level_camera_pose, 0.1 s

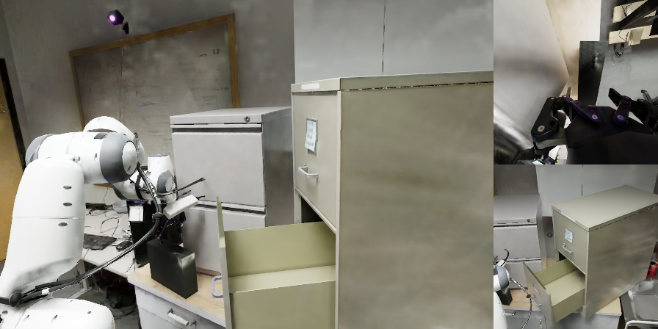R -331 537 1113, -3 99 13, -64 9 -76, 87. Camera 750, -1 23 97, 100 6 0
R417634528497599513436509424087

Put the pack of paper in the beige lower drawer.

R415642530496599517436511424087
